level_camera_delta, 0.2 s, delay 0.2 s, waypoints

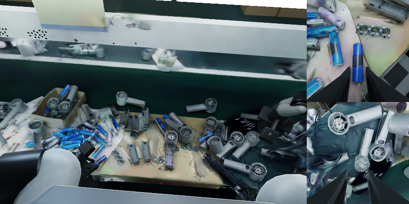R 424 592 402, 0 100 1, -78 0 62, 33. L -212 742 343, 49 71 50, 71 0 -70, 26. Camera 758, 2 73 68, 100 -3 0

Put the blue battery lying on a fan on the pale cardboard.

R499500500500500500502 L514463506500501500501
